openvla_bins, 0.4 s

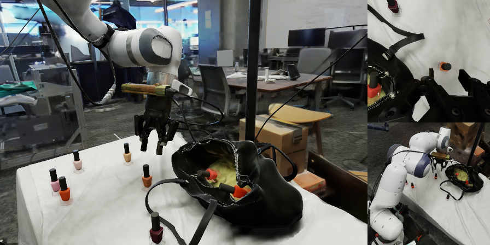R -92 78 731, -15 99 -2, -87 -12 47, 50. Camera 421, -4 -95 -31

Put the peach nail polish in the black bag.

121 133 135 126 122 130 149
